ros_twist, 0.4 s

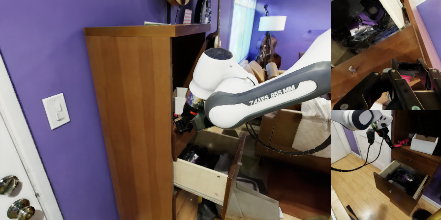R 637 -116 6, 38 -21 -90, 49 87 0, 33. Camera 334 440 388, 52 -74 -42, -82 -57 -2

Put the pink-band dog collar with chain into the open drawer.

twist: {linear: {x: -0.004, y: 0.000, z: 0.003}, angular: {x: 0.00, y: -0.01, z: -0.02}}
gripper: {position: 0.000}
